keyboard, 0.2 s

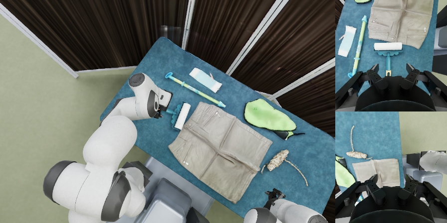R 393 919 -186, -2 100 0, -65 -1 -76, 85. L -15 1061 255, 31 94 -12, -38 1 -93, 85. Camera 1219, 0 98 22, 100 0 0

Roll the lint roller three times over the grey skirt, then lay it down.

L> d3 f21 w5
